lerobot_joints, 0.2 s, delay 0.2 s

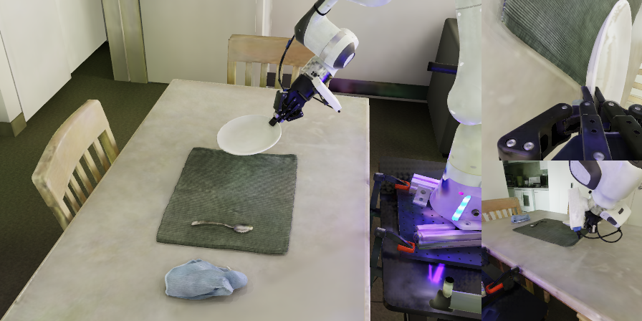R joints -41 25 4 -127 74 131 -51, 518 -219 96, 56 50 -66, 51 41 75, 7. Camera 349 1113 892, 16 -80 -57, -98 -21 1
{"j1.pos": -41.4, "j2.pos": 25.3, "j3.pos": 3.6, "j4.pos": -126.6, "j5.pos": 74.1, "j6.pos": 130.6, "j7.pos": -51.5, "grip.pos": 7}

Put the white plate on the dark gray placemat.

{"j1.pos": -37.7, "j2.pos": 22.0, "j3.pos": 6.3, "j4.pos": -130.7, "j5.pos": 73.0, "j6.pos": 132.2, "j7.pos": -53.7, "grip.pos": 0}
